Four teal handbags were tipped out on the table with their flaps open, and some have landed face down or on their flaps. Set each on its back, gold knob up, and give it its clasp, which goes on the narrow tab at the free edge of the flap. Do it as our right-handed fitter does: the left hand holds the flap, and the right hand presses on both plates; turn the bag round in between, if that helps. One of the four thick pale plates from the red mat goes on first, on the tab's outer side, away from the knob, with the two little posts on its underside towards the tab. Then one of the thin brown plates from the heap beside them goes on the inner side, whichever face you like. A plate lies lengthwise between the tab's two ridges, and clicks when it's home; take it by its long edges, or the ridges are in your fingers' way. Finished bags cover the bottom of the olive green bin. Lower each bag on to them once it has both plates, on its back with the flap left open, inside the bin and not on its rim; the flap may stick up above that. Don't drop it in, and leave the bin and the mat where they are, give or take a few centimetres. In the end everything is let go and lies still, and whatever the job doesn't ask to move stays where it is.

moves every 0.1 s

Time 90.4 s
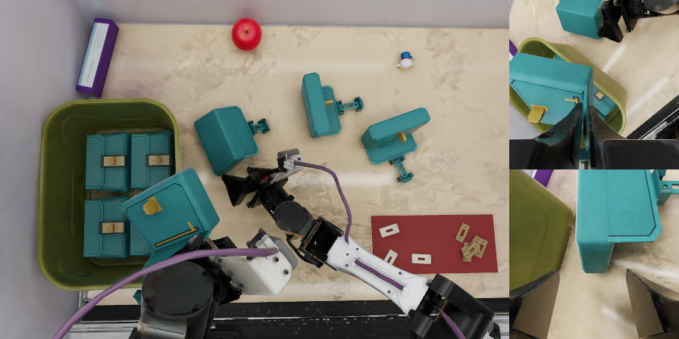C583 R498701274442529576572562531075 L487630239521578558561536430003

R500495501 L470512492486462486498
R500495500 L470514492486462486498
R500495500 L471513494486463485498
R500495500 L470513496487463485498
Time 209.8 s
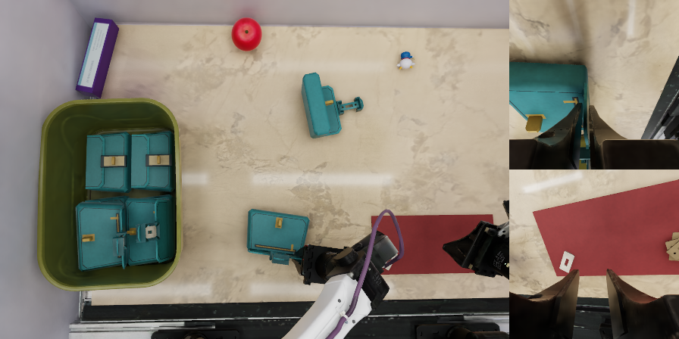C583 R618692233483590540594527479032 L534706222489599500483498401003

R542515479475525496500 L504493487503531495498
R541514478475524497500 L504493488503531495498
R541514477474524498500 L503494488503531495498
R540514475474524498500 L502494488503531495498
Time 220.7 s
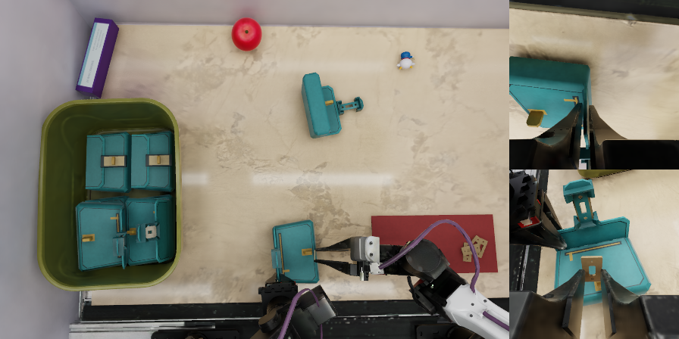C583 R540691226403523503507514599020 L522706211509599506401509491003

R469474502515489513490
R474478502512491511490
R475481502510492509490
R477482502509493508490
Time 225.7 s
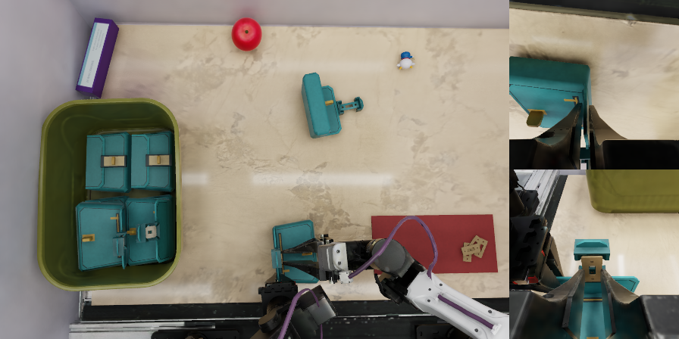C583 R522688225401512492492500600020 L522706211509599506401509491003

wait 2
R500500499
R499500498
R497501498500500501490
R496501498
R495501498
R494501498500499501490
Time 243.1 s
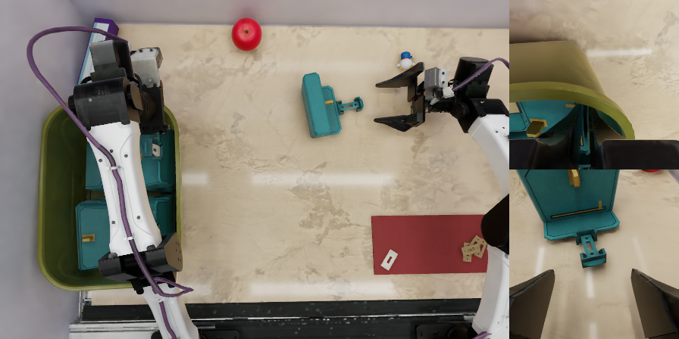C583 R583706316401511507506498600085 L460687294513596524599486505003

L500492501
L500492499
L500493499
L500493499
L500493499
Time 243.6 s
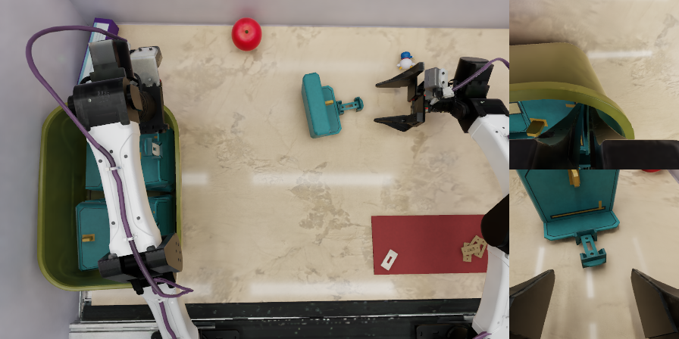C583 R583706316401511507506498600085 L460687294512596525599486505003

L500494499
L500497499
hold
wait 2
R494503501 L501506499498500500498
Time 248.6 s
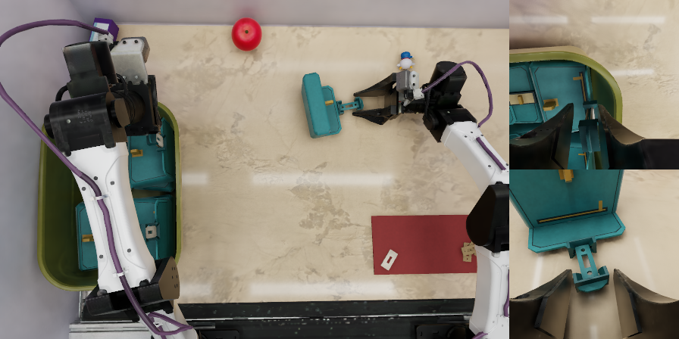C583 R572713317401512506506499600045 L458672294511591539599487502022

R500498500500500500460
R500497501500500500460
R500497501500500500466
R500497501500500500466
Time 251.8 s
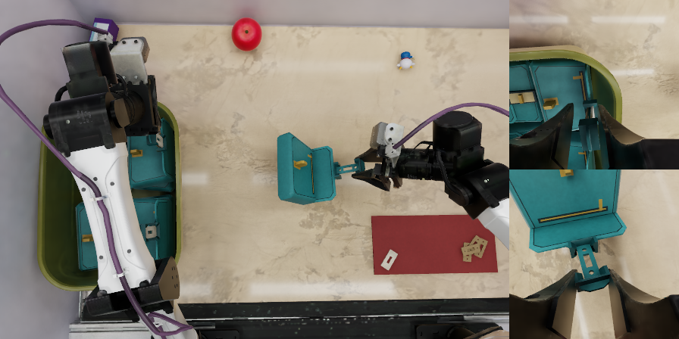C583 R559683271420559512524514596035 L458672293510591539599488502022

R490502458491499481490
R487496459493497480490
R489495468495498482490
R489496468496497481490
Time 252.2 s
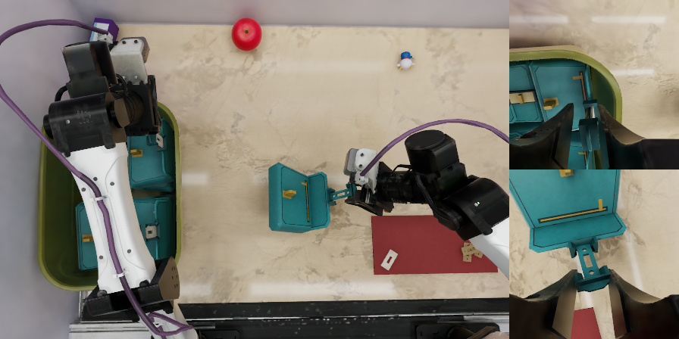C583 R555681260430572505522515596035 L458672293510591539599488502022

R489499466497496480490
R492501471497497482490
R488503469498495481490
R488507468498494479490
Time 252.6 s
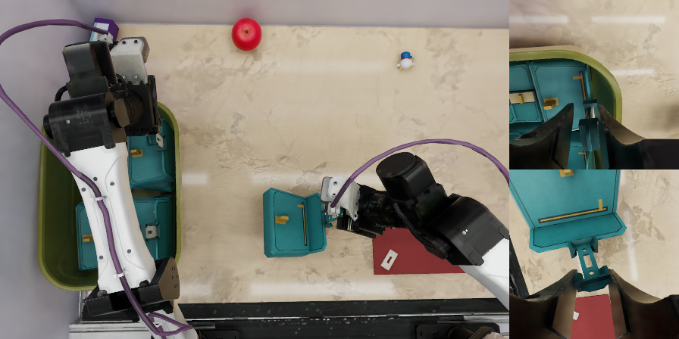C583 R550676247444583500516510598035 L458672293510591539599488502022

R491510476499495482490
R487517474499494480490
R488524473499493478490
R491526480499495480490
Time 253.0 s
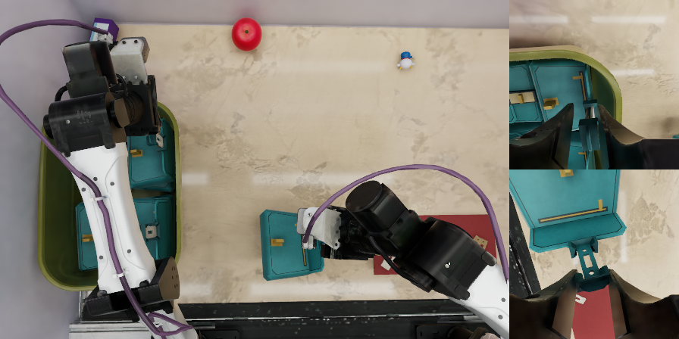C583 R545674237458591499507505600035 L458672293510591539599488502022

R490527480500494482490
R493527483501495483490
R492526486502496484490
R491526490502497486490
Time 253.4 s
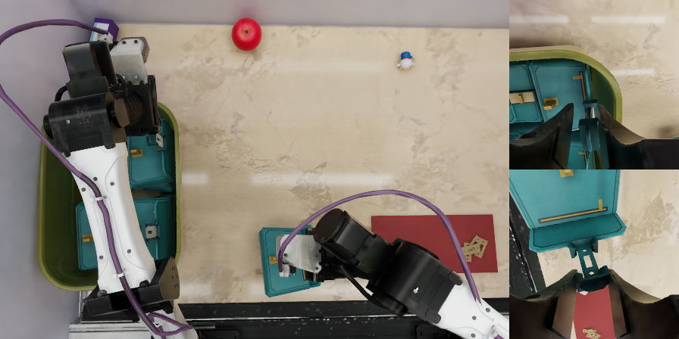C583 R542676230469595499499501600035 L458672293510591539599488502022

R493525494500498489490
R497526500499500492490
R499527504499502494490
R498529504499502495490
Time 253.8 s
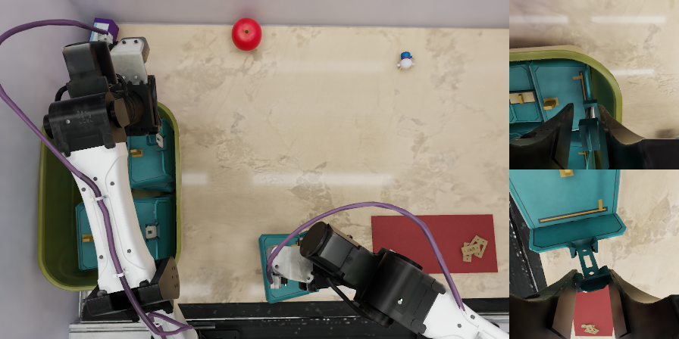C583 R541677228474596499496500600035 L458672294510591539599488502022

R498532504499502495490
R498534504499501495490
R497533504499501495490
R496530504499501496490
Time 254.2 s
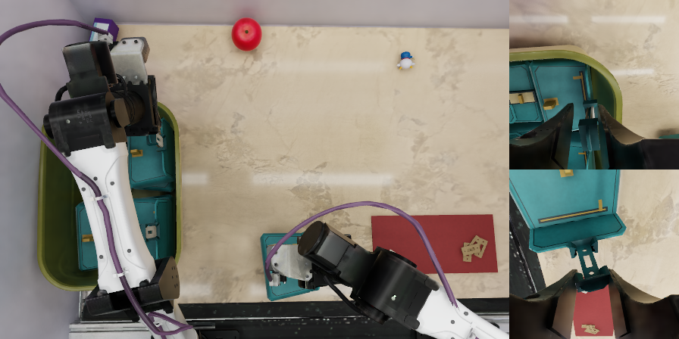C583 R542680228475597499497500600035 L458672294510591539599488502022

R496528504499501497490
R496527503499501496490
R497526502499501496490
R497523502499501496490
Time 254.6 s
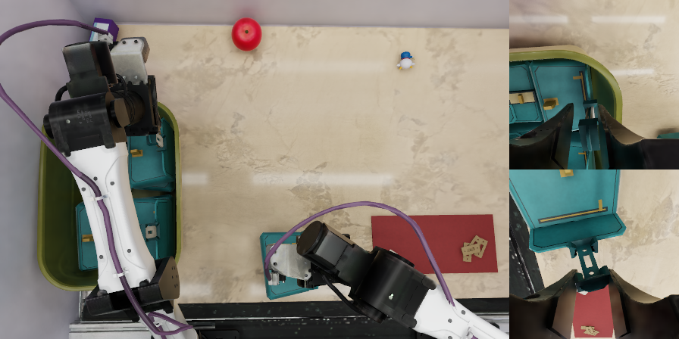C583 R541681228475597500497499600035 L458672294510591539599488502022

R497523502498501496490
R497523502498501496490
R498522502498501496490
R499518501498501497490
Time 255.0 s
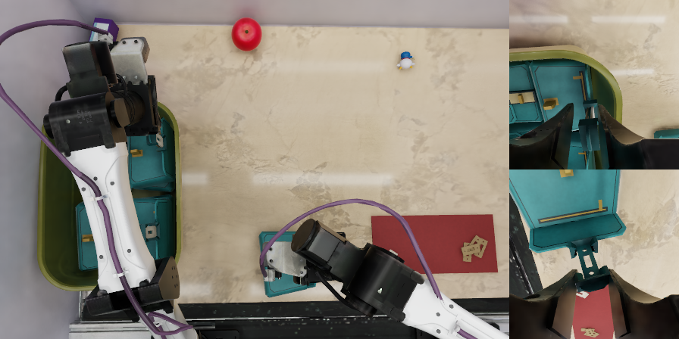C583 R541685229477597499497500600035 L458672294510591539599488502022

R500510501
R500503499
R500503499
R500503498
R500503498
R500503498
R500503498
R500503498
R500502498
R500503498
R500503499
R500503498499500500526 L499487497503499501500
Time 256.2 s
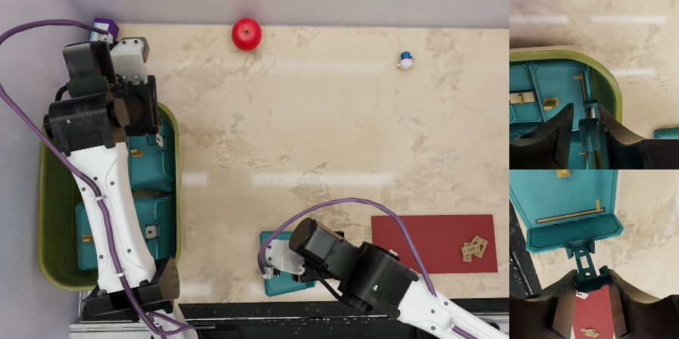C583 R541686229478598500498500600035 L458672294510591539599488502022

R500502498499500500526 L498475494506499502500
R500503499499500500525 L509468487505498501518
R501498501 L521462480504497499518
R500494503 L531457474502497498514
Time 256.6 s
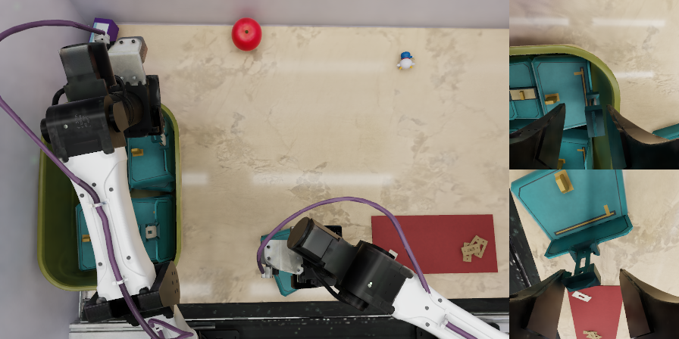C583 R540688228478598497498502600060 L459668292509591542599488504039

R501485503 L541463469499497497500
R501476502 L548473466495498496500
R502468502 L549479465492498496500
R502471502 L536485469493497497500
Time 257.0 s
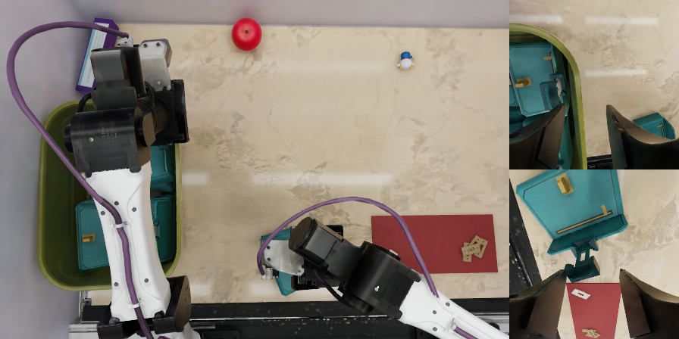C583 R539683229476597499498501600060 L472662287512591539599485504040

R512478499502496497500 L534489468492497497500
R521485496502492495500 L535490467492497498500
R528486494503488494500 L541490464491497498500
R525485496503489495500 L536490468493498498500
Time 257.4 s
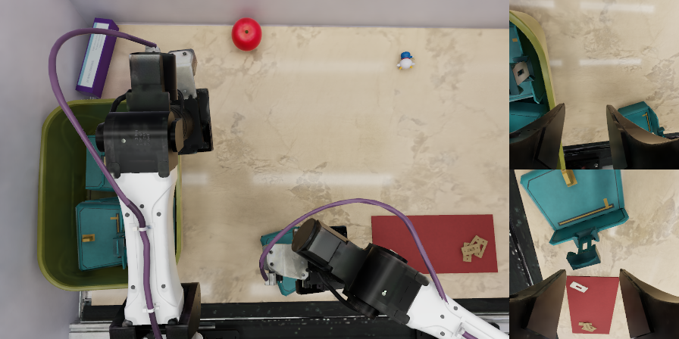C583 R542681228479598497492501600060 L483662282513594533598484506040

R529488495505487496476 L535494467492498498500
R531492495506485497476 L533497466492497499500
R535499495506483496482 L537500464491498499500
R525496499507485498500 L532497469493498500500
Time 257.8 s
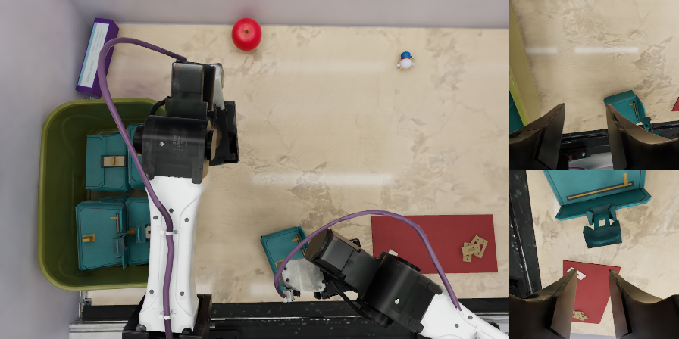C583 R550682224485599495480502598037 L494664276514596525598483507040

R522497502507485499500 L533498470493499500500
R523500503508484499500 L531500471493498501500
R528503501507482498500 L534505466492499501500
R523499503507485499500 L528502469493499501500
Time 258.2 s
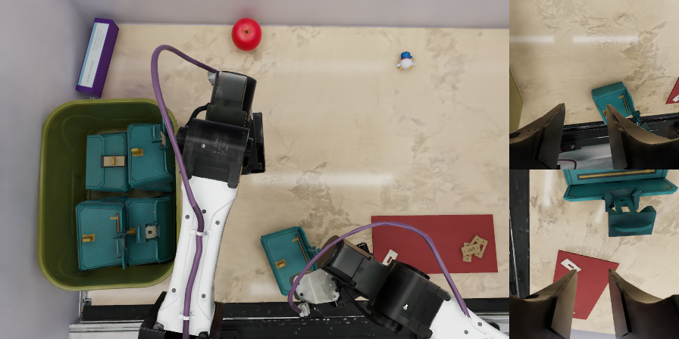C583 R557686222488599495466501594036 L505668270514598517599485507040

R522498504507485500500 L529503470493499502500
R524501505507484500500 L528503474494499502500
R530505503506483498500 L531509471492499503500
R525501504506486498500 L526508473493499503500
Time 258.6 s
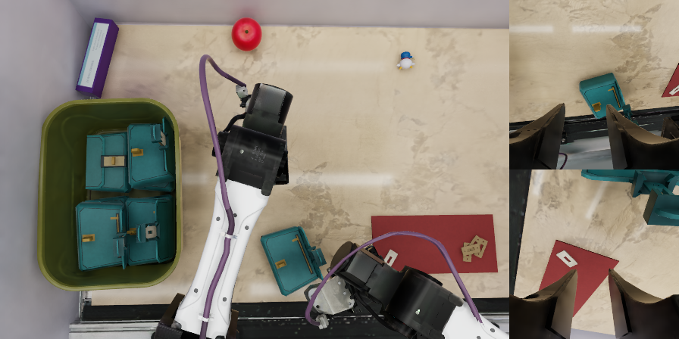C583 R563688221490599496455499589036 L513670266513598513599486507040

R523501504506485499500 L526513474492499504500
R525503503506484499500 L525518475491499505500
R531507501506482497500 L528524474489499506500
R526503503505485498500 L523523477490500506500
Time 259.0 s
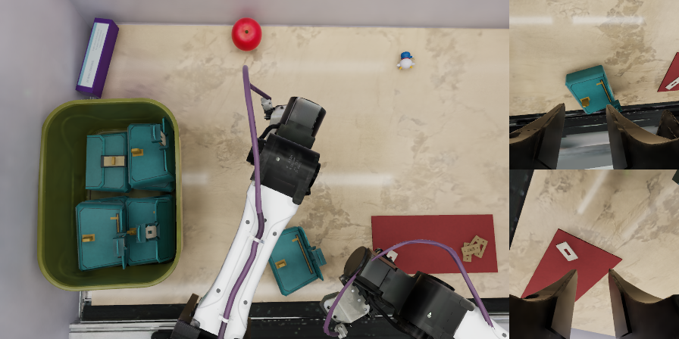C583 R571692219493600496442499581036 L524674260511599507599488506040

R524502503505485498500 L522529476489500507500
R525505503505484497500 L519531475489499508500
R532509500505482496500 L522534473489499509500
R527505501504485497500 L519529477491500507500
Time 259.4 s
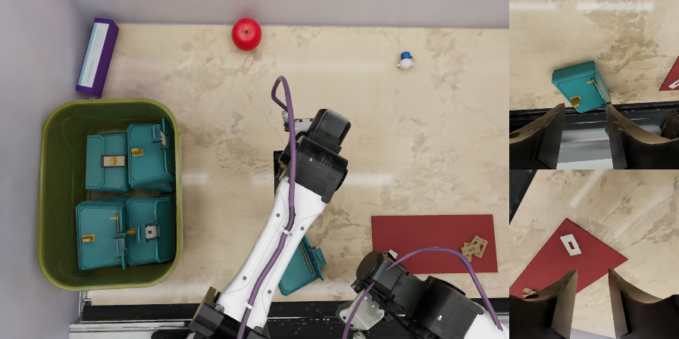C583 R578696218496600497431500572036 L532682255506600499600494505040

R527506502504485497500 L513532475492501507500
R528508502504484497500 L505535473494501506500
R533513499503482495500 L502538472494501506500
R529509499503485495500 L503527476497501504500
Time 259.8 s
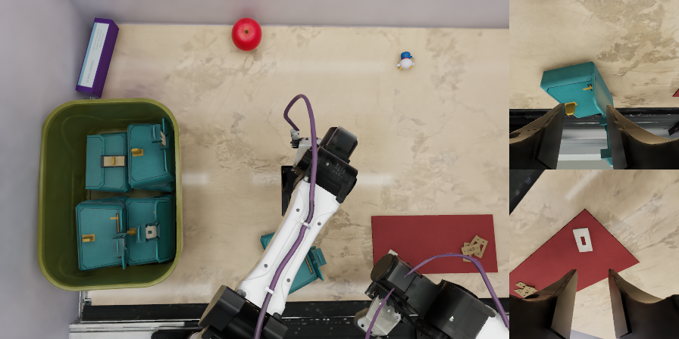C583 R586700216499600497422501563036 L534695247500599489600501503040

R519511502503488497500 L504508487
R513514504503491498500 L502496493
R512517503502493498500 L498491494
R511515504502495498500 L496490492
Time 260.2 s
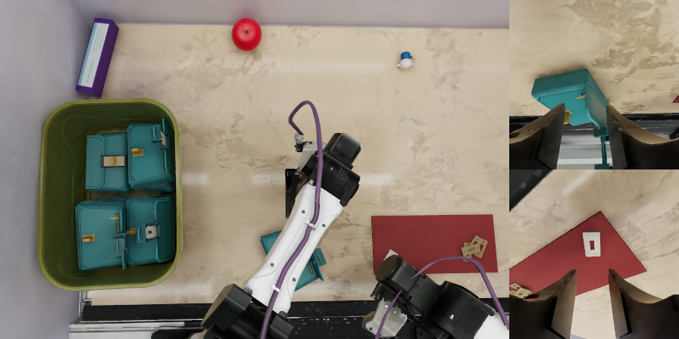C583 R589705216501600497417502556036 L537698247501600491600500502040

R508511504502496499500 L495489490
R507509504502497498500 L494489490
R508509503502497498500 L495490490
R509509503502497497500 L497492493
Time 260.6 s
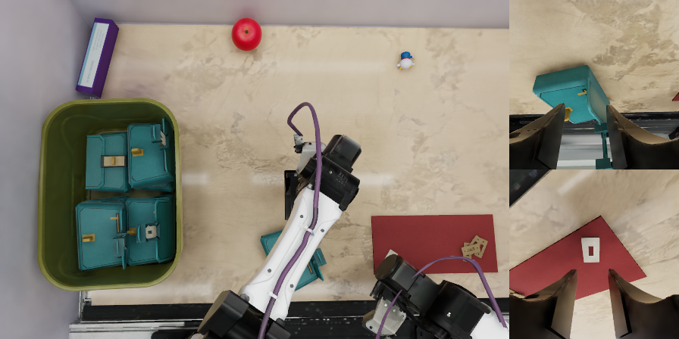C583 R590708216499600499416500554036 L536696247501600493600499503040

R510510502501497497500 L497497494
R510509502501498497500 L498501496
R509506502501498497500 L498502497
R509504502500499497500 L498502498
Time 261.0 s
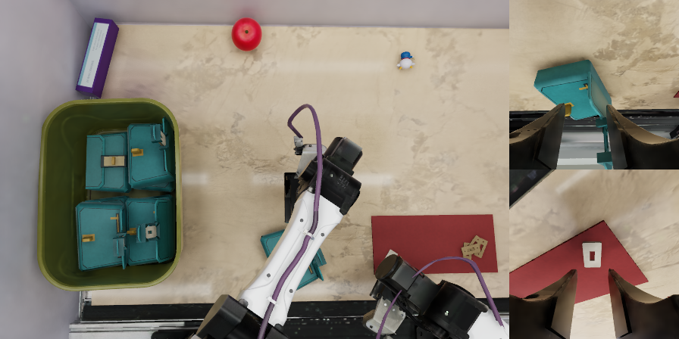C583 R590710216499600499415499553036 L536695245500600492600500503040

R508502502500499496500 L499502499
R509501501500499496500 L500503500
R509501500500499496500 L500502501
R508500501500499497500 L500502501
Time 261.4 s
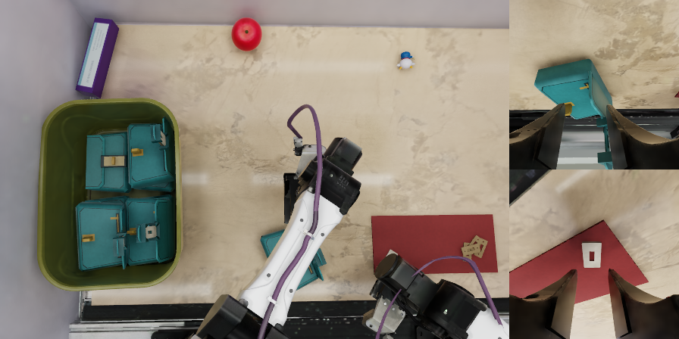C583 R590711217500600500415500553036 L535695245500600492600500503040

R508500500500499497500 L500502501
R507500499 L500502501
R505500498
R504500498
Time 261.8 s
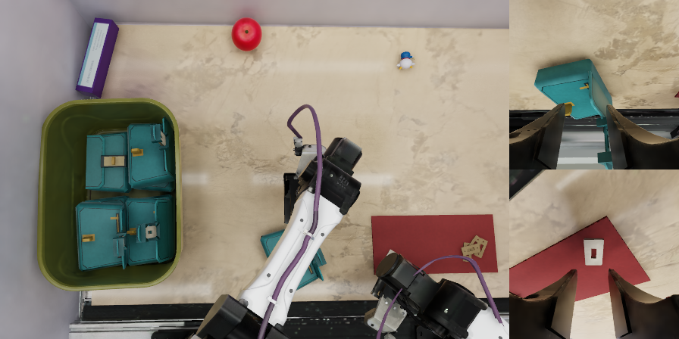C583 R591711217501600500415501552036 L535695245500600492600500503040

R502500499
hold
hold
hold
hold
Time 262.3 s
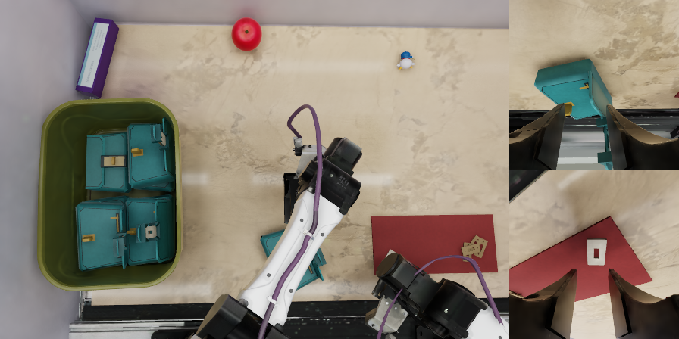C583 R592711217502600500415502552036 L535695245500600492600500503040

R499504502 L502504495500492500490
R498508505500501500500 L504507489500484500490
R497511505 L505510483500477500492
R497514505 L509506482502473498500
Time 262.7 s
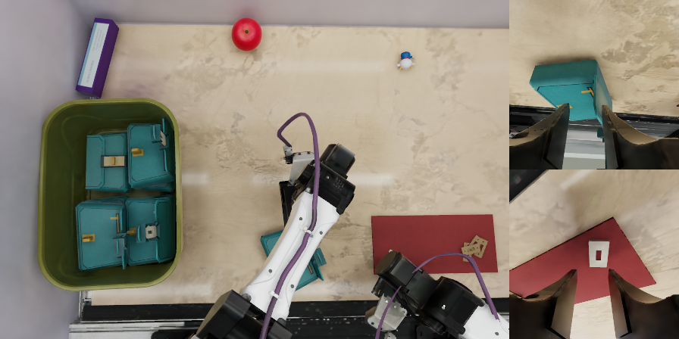C583 R593713217503600499415504553036 L534701240496599486599506515030

R496512504 L512502489505477496500
R495510505 L514501495507481495500
R494507505 L513504500506486495500
R495506505 L512504501505490495500
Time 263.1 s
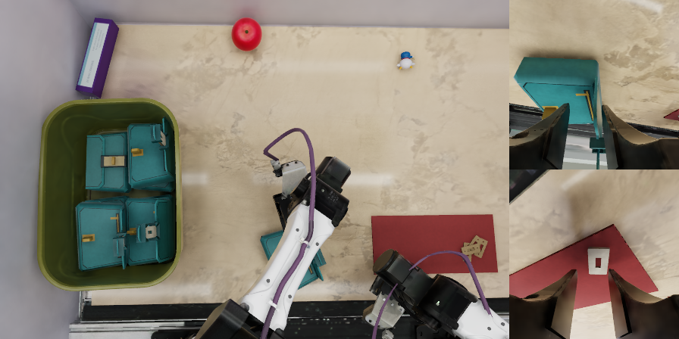C583 R593715217503600498415504553036 L535704237497599488595506532030

R496505504 L511503502505494495500
R496505503 L510500502504496495500
R496505503 L509500502504498496500
R496506503 L508499502503498496500
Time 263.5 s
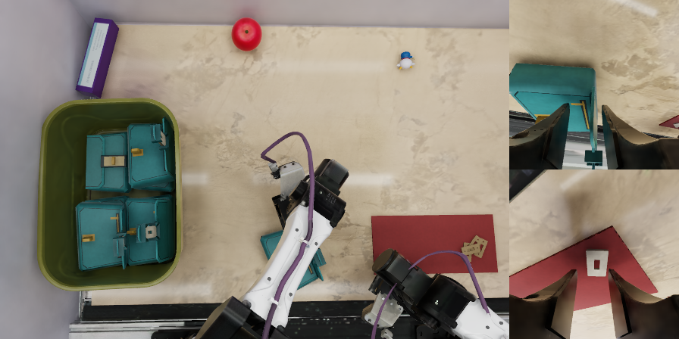C583 R593716218503600499415503553036 L535707238498599489594506535030

R497506502 L507498501503499496500
R497507502 L506496500502499496500
R497507502 L506495500502499497500
R496507503 L506494500502499497500
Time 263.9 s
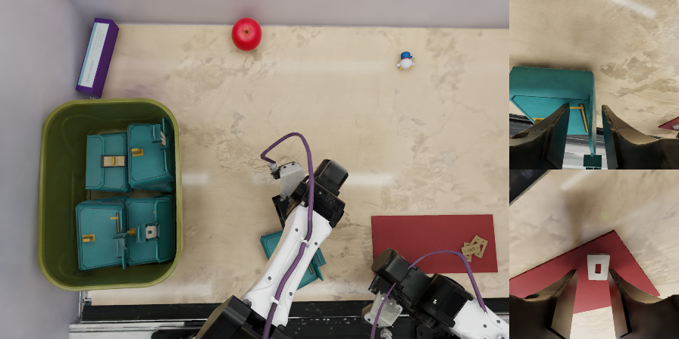C583 R593717217503600499415504553036 L536708238499599490593505535030

R496505503 L506493500502499497500
R496504503 L506493500502499497500
R496503503 L505493499502500497500
R496502503 L504494499501500497500
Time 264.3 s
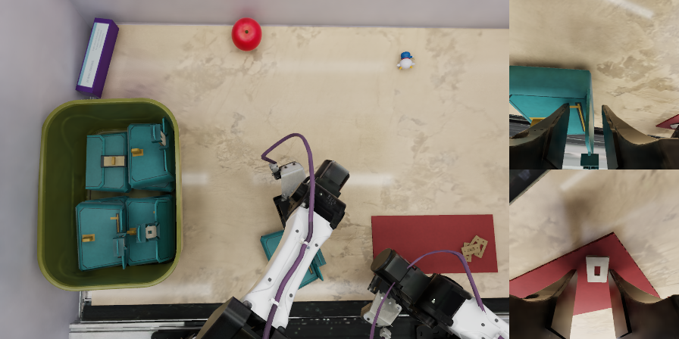C583 R593718218503600499415503553036 L537708238500600491593503536030

R496502503 L502495500
R497502502 L501497501
R497501502
R498501502
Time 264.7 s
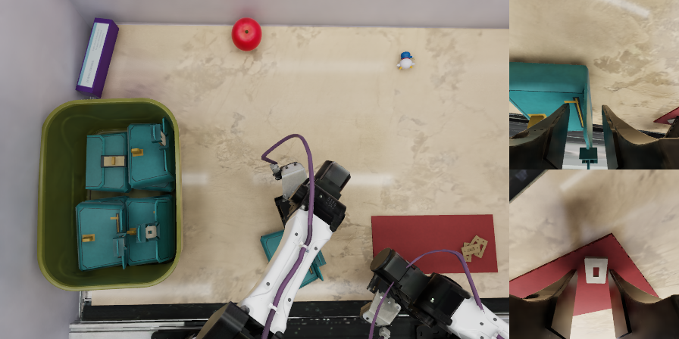C583 R592718218503600499415503553036 L537707238502600491593502536030

R498501502
R498501502
R498501502
R498500502
R498500502
R498500502
R498501502
R498500502
R498500502501500501464 L500500500500500500470
R498500501501500501464 L500500500500500500470
R501500499500501500477 L500500500500500500481
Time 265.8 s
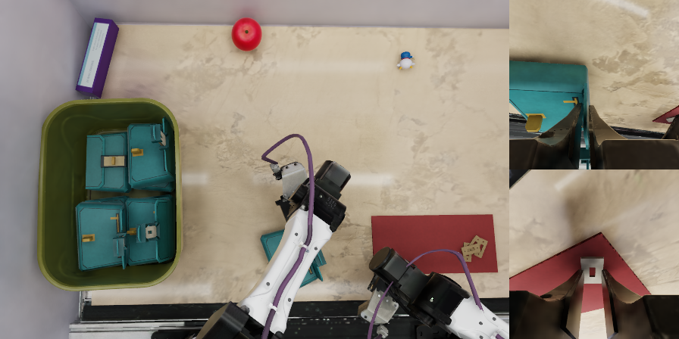C583 R591718219501600501415500552022 L538707238502600492593501536003

R504501496498501498479
R504500496498501498479
R504500496498501498479
R504500497
R503500497
R503494497
R503488497
R502476497499502500490 L495496501500505499498
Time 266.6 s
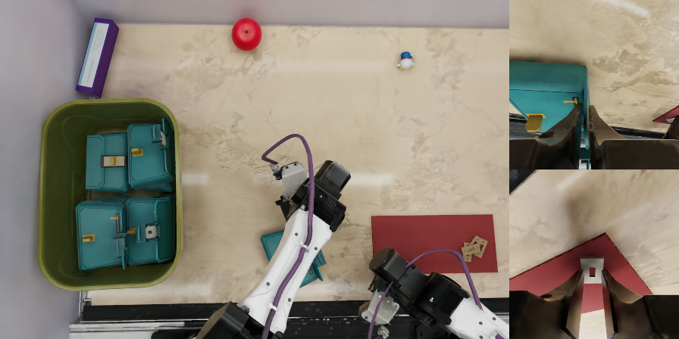C583 R592718218503600499415503553022 L538707238502600492593501536003

R498465500501503503490 L489492502500510498498
R486460505504509510490 L483492503501516496498
R478460508506514517490 L476493505501520495498
R474469507505518520490 L473493503501523494498
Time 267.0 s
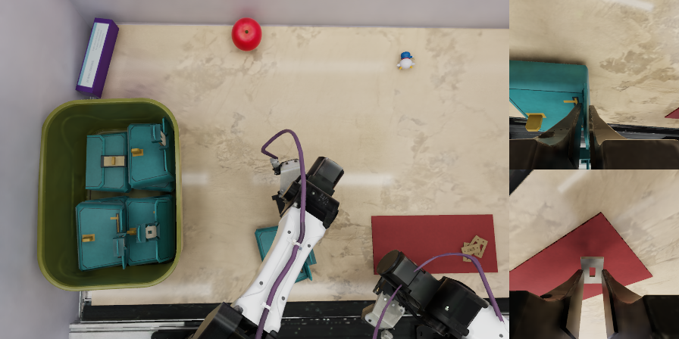C583 R591711218500600501418499557022 L534706239503600492596499526003

R472475505504519522490 L473495501501525494498
R470479506503520524490 L475500499501525493498
R466480508504520526490 L477504498501525493498
R465481509504520528490 L484504499500518494498
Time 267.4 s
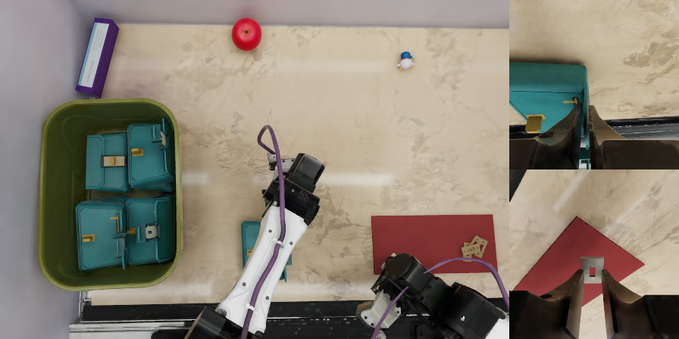C583 R586706218483598505433485572022 L525706239506599491600494504003

R465483508503520528490 L491502500500512496498
R465483508501520529490 L498500500501507497498
R464481510501519530490 L500499499500505497498
R462480511500518531490 L501499499500503497498
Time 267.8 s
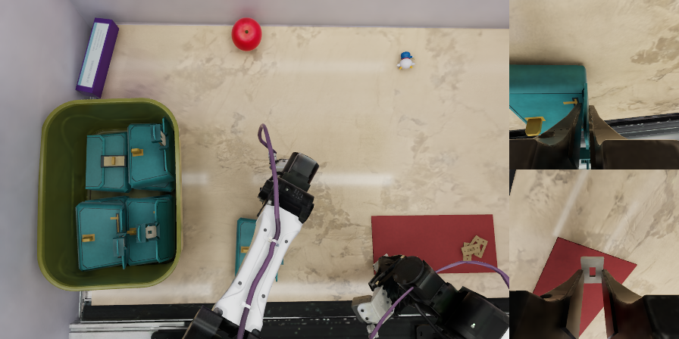C583 R580705219466594509452474584022 L524706239507599491600492497003

R461478511500517531490 L501499499500502498498
R460477510500516532490
R459475511500516533490
R459473511499515534490
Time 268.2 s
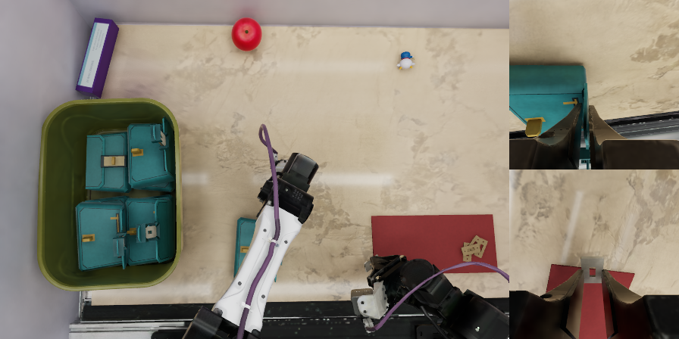C583 R575704219452587513470470590022 L524706239508599490600492495003

R458470513499514534490
R457468513498512535490
R457467513498511536490
R457465512498510537490
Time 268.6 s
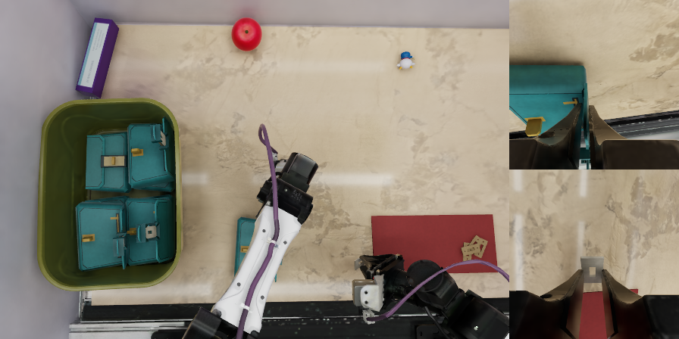C583 R567702220434574517493472596022 L524706239509599491599491495003

R456463512498509537490
R455459513498507538490
R454457514498506538490
R455458513496504538490
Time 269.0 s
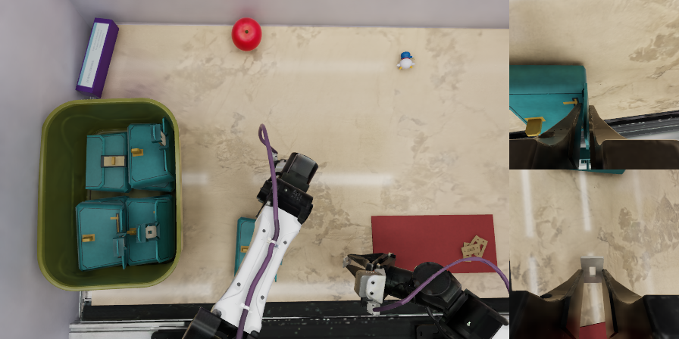C583 R560700222422559519508479597022 L524706239509599491599491495003

R456458512496502538490
R455455511496499538490
R454452511497498538490
R449451510499494535490
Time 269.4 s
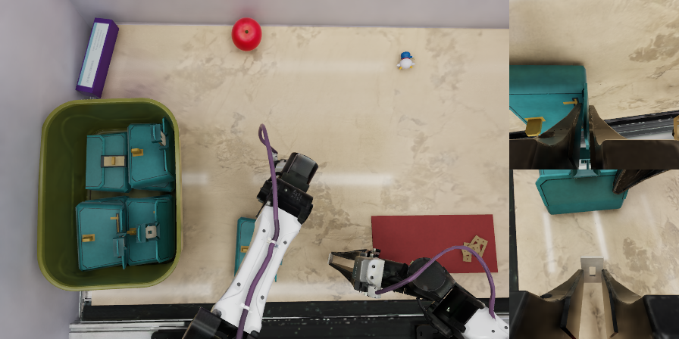C583 R550699223411542518517495598022 L524706239509599491599491495003

R448452509501492532490
R450453507503491528490
R455448508507492525490
R459447506509492522490
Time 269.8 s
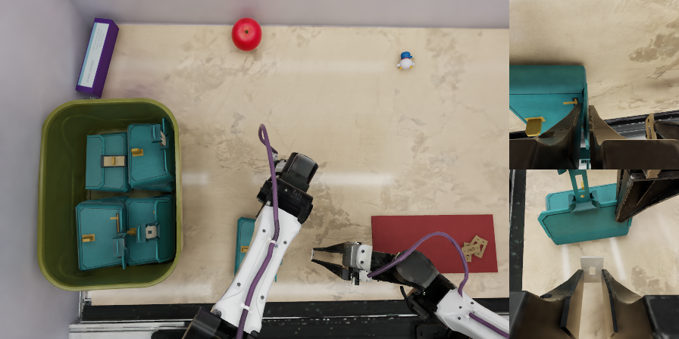C583 R540698225405527512515507599022 L524706239509599491599491495003

R465452504510493518490
R469460503510493514490
R473465502509494512490
R475467501509495511490
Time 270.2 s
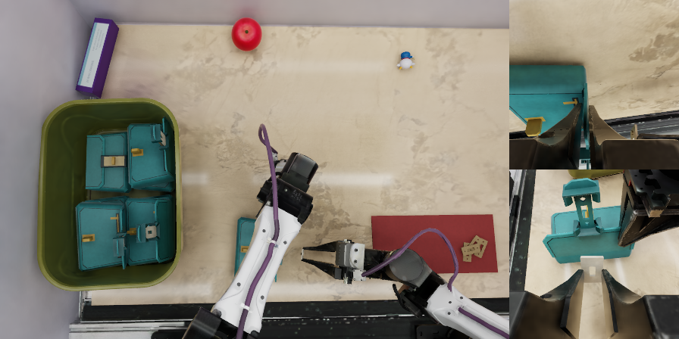C583 R534695226403522509511507599022 L524706239509599491599491495003

R476468502509495511490
R476468502509495511490
R477468503508495511490
R479468503508496511490
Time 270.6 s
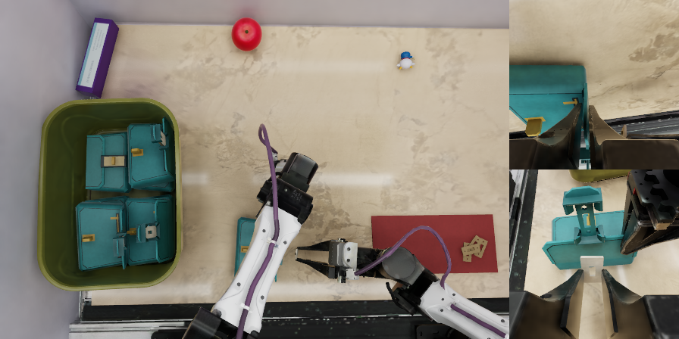C583 R531696226403522508510507599022 L524706239509599491599491495003

R482467502508496511490
R484468501508496510490
R486467501509496510490
R486467501509496510490
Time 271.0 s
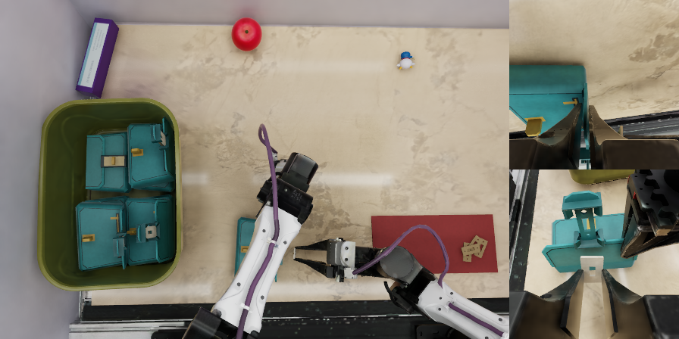C583 R530695226403522507509507599022 L524706239509599491599491495003

R486469501509497510490
R486469501509497510490
R488470501508497509490
R492476501507498508490
